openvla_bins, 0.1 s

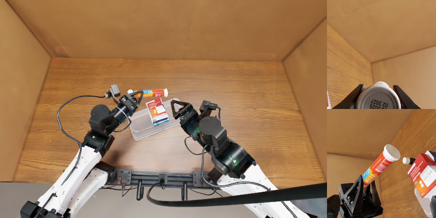R 52 2 589, -54 -58 61, 41 46 79, 89. L -92 -61 640, 64 -68 36, 27 -24 -93, 28. Camera 874, -2 -41 -91

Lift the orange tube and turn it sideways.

132 130 125 127 117 137 255 137 131 129 127 140 130 66
